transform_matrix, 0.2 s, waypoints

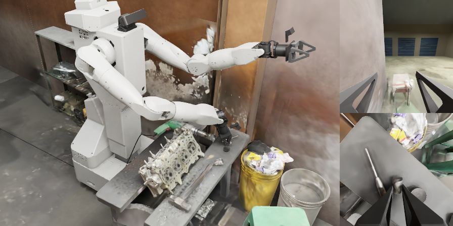R 657 210 25, 27 22 -94, 67 -74 2, 21. L 995 178 716, 98 -5 21, -5 -100 0, 89. Camera 1230 -1278 1305, -46 68 -56, 83 56 0
right matrix: 0.689 0.672 0.272 0.657 0.637 -0.740 0.217 0.210 0.347 0.024 -0.938 0.025; gripper: 0.021
left matrix: -0.208 -0.051 0.977 0.995 0.010 -0.999 -0.050 0.178 0.978 0.000 0.209 0.716; gripper: 0.089

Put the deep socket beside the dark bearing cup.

right matrix: 0.677 0.680 0.280 0.659 0.643 -0.732 0.225 0.213 0.358 0.028 -0.933 0.023; gripper: 0.000
left matrix: -0.202 -0.045 0.978 0.995 0.011 -0.999 -0.044 0.178 0.979 0.002 0.203 0.716
